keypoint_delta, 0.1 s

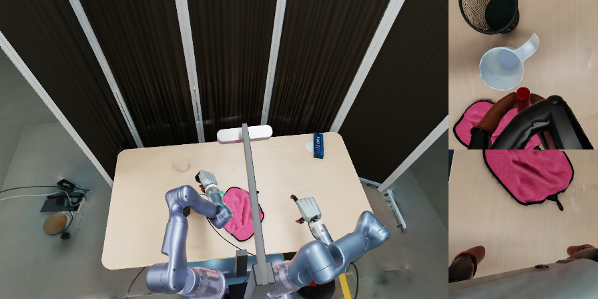R 299 1215 496, -45 86 25, -16 -35 92, 95, tips -9 76 138, -12 158 142, -21 86 87, -36 86 75, -51 88 65. L -139 1212 615, -12 99 1, 3 0 100, 12, tips 22 95 109, 45 111 134, 39 78 83, 51 81 67, 66 79 55. Camera 1397, -2 82 57, 100 3 0

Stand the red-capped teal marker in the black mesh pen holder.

R500500500501501496499498504t500500500i500499500 L482480494464493496463493520t500500500r500500500
